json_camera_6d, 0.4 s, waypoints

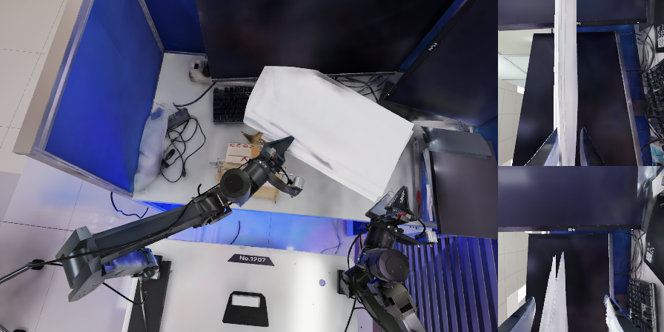R 351 66 640, 47 -84 27, -1 30 95, 55. L 95 -58 644, 70 -67 23, -3 29 96, 19. Camera 906, 1 -30 -96
{"right": {"position": [0.351, 0.066, 0.640], "rotation": [0.885, 0.447, -0.132, -0.009, 0.301, 0.954], "gripper": 0.055}, "left": {"position": [0.095, -0.058, 0.644], "rotation": [0.710, 0.679, -0.187, -0.030, 0.295, 0.955], "gripper": 0.019}}

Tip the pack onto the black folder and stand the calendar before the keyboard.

{"right": {"position": [0.298, 0.049, 0.692], "rotation": [0.999, 0.011, 0.043, -0.044, 0.367, 0.929], "gripper": 0.056}, "left": {"position": [-0.023, -0.036, 0.622], "rotation": [0.863, 0.489, -0.125, -0.037, 0.309, 0.950], "gripper": 0.001}}
